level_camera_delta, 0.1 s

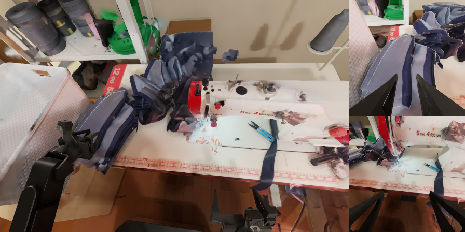R 105 487 19, -1 38 92, 100 1 0, 99. L -352 492 215, 17 54 82, 98 1 -20, 42. Camera 592, -10 87 47, 99 12 0

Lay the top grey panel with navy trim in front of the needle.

R515497471500496498500 L513504532492503502499
